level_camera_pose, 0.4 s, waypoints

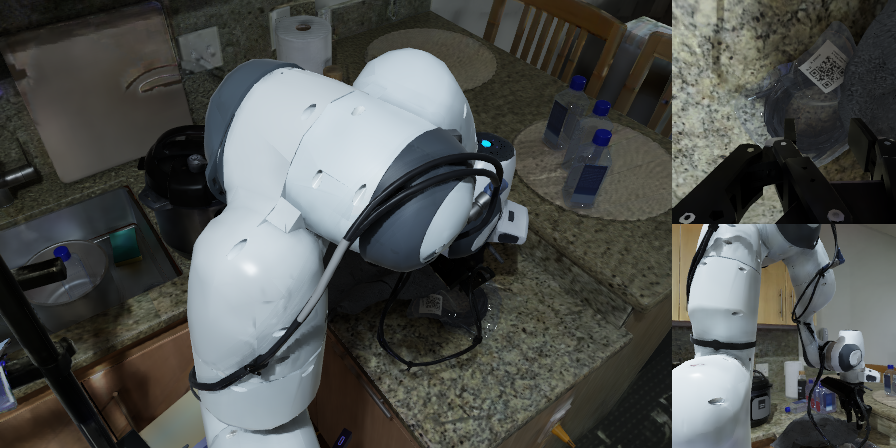R 224 796 663, 5 99 13, -52 -9 85, 41. Camera 1093, 0 70 71, 100 0 0
R556699416505599513448491585041

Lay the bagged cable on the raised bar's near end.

R567693416513599507451500587052
